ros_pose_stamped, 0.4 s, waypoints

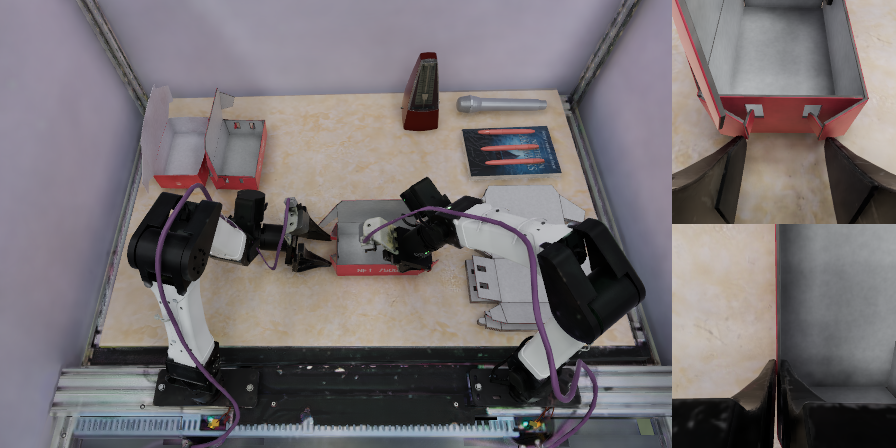R 241 -84 48, 0 53 -85, 100 0 0, 2. L 291 76 33, 0 -98 -20, -100 0 2, 58. Camera -165 19 969, 49 3 -87, 0 -100 -4
right_pose: {position: {x: 0.2413, y: -0.0843, z: 0.0476}, orientation: {x: -0.681, y: -0.680, z: -0.192, w: 0.195}}
right_gripper: {position: 0.0022}
left_pose: {position: {x: 0.2913, y: 0.0764, z: 0.0334}, orientation: {x: 0.553, y: -0.542, z: 0.443, w: 0.452}}
left_gripper: {position: 0.0575}

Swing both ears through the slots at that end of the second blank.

right_pose: {position: {x: 0.2412, y: -0.0843, z: 0.0476}, orientation: {x: -0.678, y: -0.681, z: -0.191, w: 0.198}}
right_gripper: {position: 0.0000}
left_pose: {position: {x: 0.2936, y: 0.0612, z: 0.0363}, orientation: {x: 0.538, y: -0.554, z: 0.436, w: 0.462}}
left_gripper: {position: 0.0571}
